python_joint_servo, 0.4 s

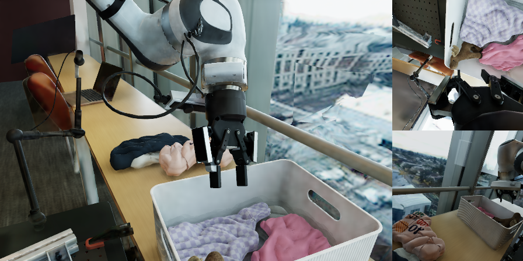R joints 24 13 -17 -120 -27 114 96, 516 -40 241, -17 -50 -85, 93 20 -30, 61. Camera 295 -420 527, 35 85 -39, 92 -38 0
arm.servo_j([0.421, 0.219, -0.300, -2.089, -0.474, 1.990, 1.670])
arm.gripper.move(0.061)

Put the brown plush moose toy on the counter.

arm.servo_j([0.494, 0.268, -0.303, -2.083, -0.589, 1.867, 1.896])
arm.gripper.move(0.062)
